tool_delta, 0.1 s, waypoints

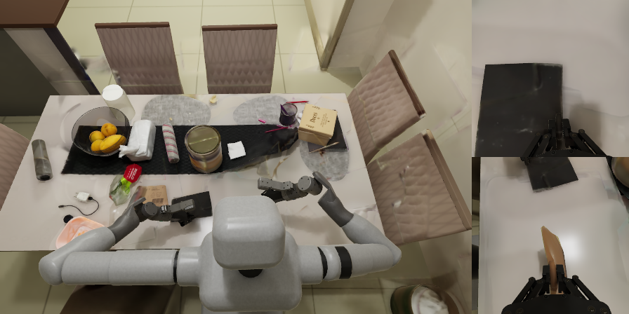R 103 1084 378, -67 75 4, 7 1 100, 9. L -202 1195 340, 59 80 15, 25 0 -97, 10. Camera 1220, 0 88 48, 100 0 0

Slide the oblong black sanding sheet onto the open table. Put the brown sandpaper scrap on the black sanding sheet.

R509500498500501499491 L495501498500501501490
